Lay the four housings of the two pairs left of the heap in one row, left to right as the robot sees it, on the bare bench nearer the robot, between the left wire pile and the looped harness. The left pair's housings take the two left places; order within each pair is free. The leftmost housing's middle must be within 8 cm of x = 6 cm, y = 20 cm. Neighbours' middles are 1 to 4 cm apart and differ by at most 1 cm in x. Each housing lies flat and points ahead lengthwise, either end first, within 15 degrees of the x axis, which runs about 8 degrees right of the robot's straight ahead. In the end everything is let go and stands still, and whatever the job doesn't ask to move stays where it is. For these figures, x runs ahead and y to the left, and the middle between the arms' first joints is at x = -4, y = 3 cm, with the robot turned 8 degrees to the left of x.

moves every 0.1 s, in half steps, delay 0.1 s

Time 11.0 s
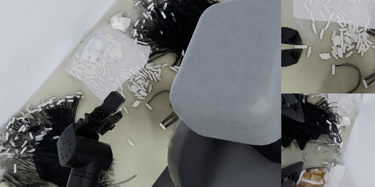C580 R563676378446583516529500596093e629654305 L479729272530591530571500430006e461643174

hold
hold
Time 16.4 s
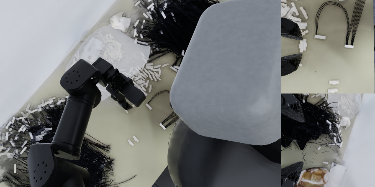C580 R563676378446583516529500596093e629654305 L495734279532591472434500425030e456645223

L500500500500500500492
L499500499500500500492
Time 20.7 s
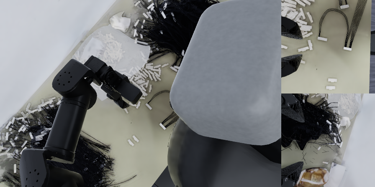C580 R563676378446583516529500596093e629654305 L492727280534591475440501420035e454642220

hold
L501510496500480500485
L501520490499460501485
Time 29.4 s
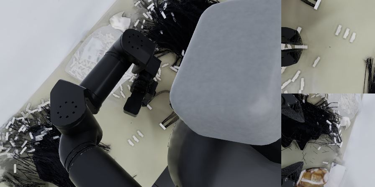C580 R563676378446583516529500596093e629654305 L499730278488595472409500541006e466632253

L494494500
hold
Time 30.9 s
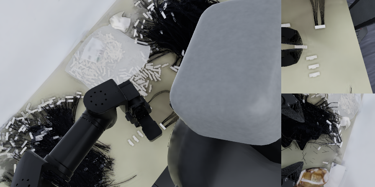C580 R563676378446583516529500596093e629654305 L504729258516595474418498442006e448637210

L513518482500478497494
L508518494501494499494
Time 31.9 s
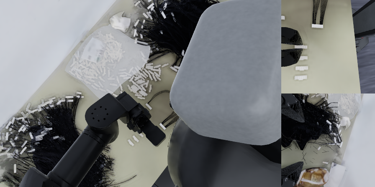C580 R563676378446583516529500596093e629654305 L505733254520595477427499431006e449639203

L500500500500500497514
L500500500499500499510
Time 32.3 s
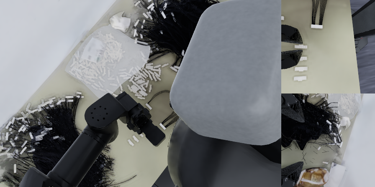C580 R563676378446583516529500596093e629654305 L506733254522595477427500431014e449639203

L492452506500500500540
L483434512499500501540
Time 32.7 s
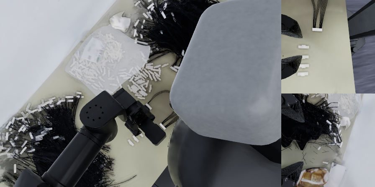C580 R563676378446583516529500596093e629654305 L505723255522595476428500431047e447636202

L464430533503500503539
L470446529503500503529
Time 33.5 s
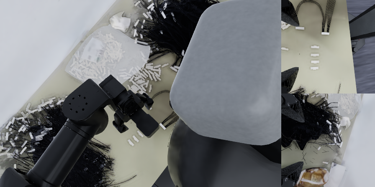C580 R563676378446583516529500596093e629654305 L499711261521595477427500431092e444630204

hold
hold
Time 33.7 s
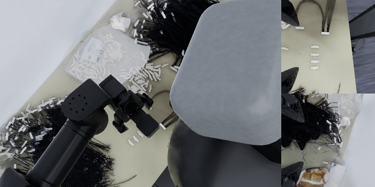C580 R563676378446583516529500596093e629654305 L499711261521595477427500431092e444630204

hold
hold
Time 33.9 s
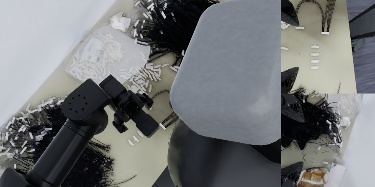C580 R563676378446583516529500596093e629654305 L499711261521595477427500431092e444630204

hold
hold
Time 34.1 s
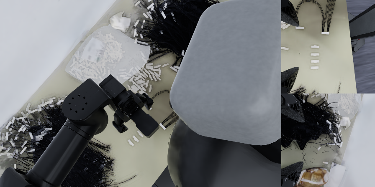C580 R563676378446583516529500596093e629654305 L499711261521595477427500431092e444630204

hold
hold
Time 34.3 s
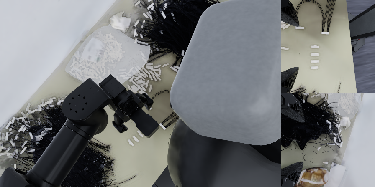C580 R563676378446583516529500596093e629654305 L499710261521595477427500431092e444630204

hold
hold
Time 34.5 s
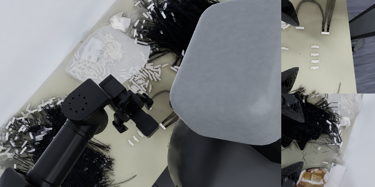C580 R563676378446583516529500596093e629654305 L499710261521595477427500431092e444630204

done
